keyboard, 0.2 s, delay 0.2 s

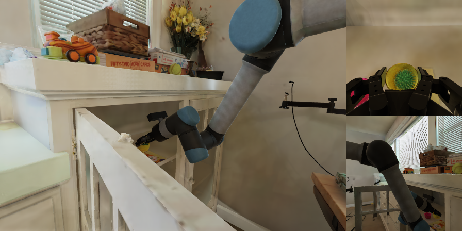R -121 270 731, -65 57 51, 61 0 79, 52. Camera 352, 1 19 98, 100 -5 0

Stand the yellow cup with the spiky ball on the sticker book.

> f8 w1 x40
